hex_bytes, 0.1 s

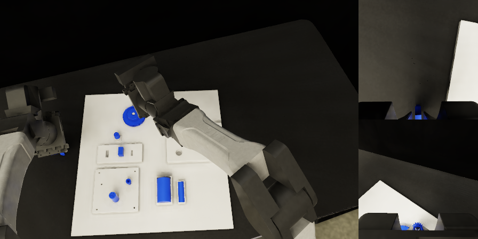R -111 729 412, -51 55 67, 80 2 60, 13. L -311 753 277, -9 92 38, 97 -1 24, 18. Camera 777, 0 90 44, 100 0 0

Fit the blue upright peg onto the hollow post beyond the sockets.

7FF807807800800800FFF8037FF7FC800800800FFF
